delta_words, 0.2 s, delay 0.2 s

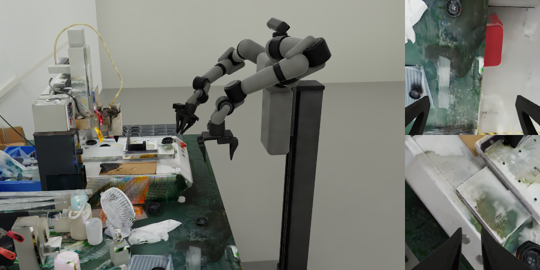R -102 687 1928, -38 80 -46, -83 -8 55, 20. L 54 618 1459, 4 100 -1, 99 -4 13, 89. Camera 931, 0 34 94, 100 0 0

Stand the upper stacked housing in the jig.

R left 17 down 5 away 64 tipaway 1 cw 7 open 2 L right 0 close 1
